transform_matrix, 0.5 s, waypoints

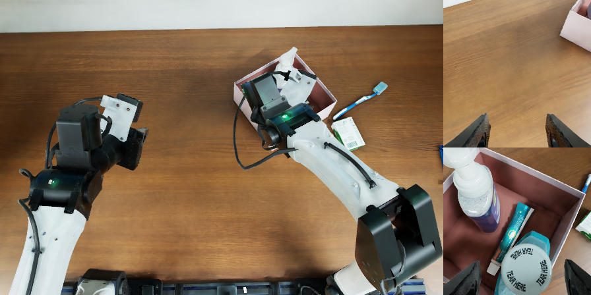R 403 -152 166, 62 -34 -70, -47 -88 2, 59. L 316 186 237, 69 -27 -67, -36 -93 0, 40. Camera -1 7 920, 37 0 -93, -1 -100 -1
right matrix: 0.628 -0.466 0.623 0.403 -0.317 -0.885 -0.342 -0.152 0.711 0.018 -0.703 0.166; gripper: 0.059
left matrix: 0.625 -0.360 0.693 0.316 -0.241 -0.933 -0.267 0.186 0.743 0.000 -0.670 0.237; gripper: 0.040

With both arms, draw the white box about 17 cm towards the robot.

right matrix: 0.706 -0.274 0.653 0.426 -0.201 -0.962 -0.186 -0.168 0.679 0.000 -0.735 0.198; gripper: 0.060
left matrix: 0.605 -0.461 0.649 0.369 -0.311 -0.887 -0.341 0.135 0.733 0.004 -0.680 0.223; gripper: 0.041
